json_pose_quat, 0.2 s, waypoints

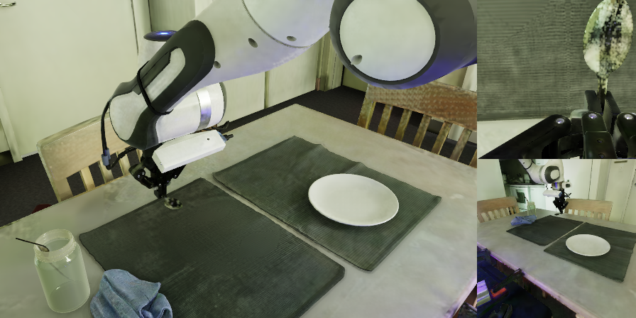R 761 80 68, 19 1 -98, 7 100 2, 8. Camera 130 456 565, 62 -60 -50, -69 -72 0
{"arm": {"position": [0.761, 0.080, 0.068], "rotation": [0.094, 0.036, 0.995, 0.006], "gripper": 0.008}}

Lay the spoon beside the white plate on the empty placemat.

{"arm": {"position": [0.730, 0.047, 0.079], "rotation": [0.088, 0.024, 0.996, 0.016], "gripper": 0.000}}
